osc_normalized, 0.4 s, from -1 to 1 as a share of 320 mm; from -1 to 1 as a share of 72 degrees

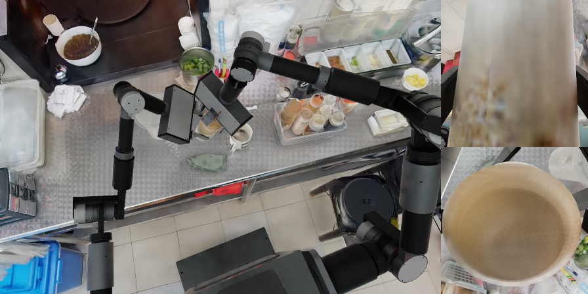R 562 -84 383, 18 18 -97, 90 37 24, 82. L 581 -68 303, -24 -63 -74, 90 -44 8, 60. Base. Camera 199 28 1157, 33 -13 -93, -35 -94 0

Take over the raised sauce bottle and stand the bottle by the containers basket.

[-0.015, -0.014, 0.073, 0.000, 0.000, 0.000, -1.00, 0.000, 0.000, 0.000, 0.000, 0.000, 0.000, 0.52, 0.000, 0.000, 0.000]
